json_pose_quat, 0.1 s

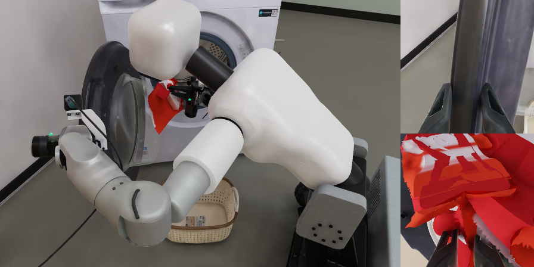R 283 -114 530, 91 36 22, 21 7 -97, 10. L 305 226 613, 62 -71 -32, -77 -63 -9, 18. Camera -149 579 1028, 32 -69 -65, -91 -42 0
{"right": {"position": [0.283, -0.114, 0.530], "rotation": [0.644, -0.518, 0.346, -0.444], "gripper": 0.010}, "left": {"position": [0.305, 0.226, 0.613], "rotation": [0.217, 0.723, -0.371, 0.542], "gripper": 0.018}}

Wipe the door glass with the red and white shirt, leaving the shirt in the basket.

{"right": {"gripper": 0.000}, "left": {"rotation": [0.216, 0.723, -0.371, 0.542], "gripper": 0.013}}
